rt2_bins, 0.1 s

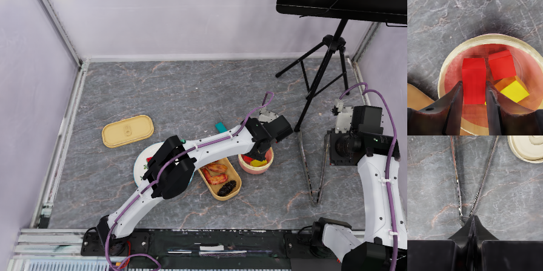R 216 -335 157, 47 0 -88, 0 -100 0, 0. L 294 -116 42, 49 -4 -87, -33 -93 -14, 25. Camera -169 7 969, 49 3 -87, 1 -100 -3

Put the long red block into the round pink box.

0 128 128 128 128 128 128 255 128 128 128 128 128 128 255
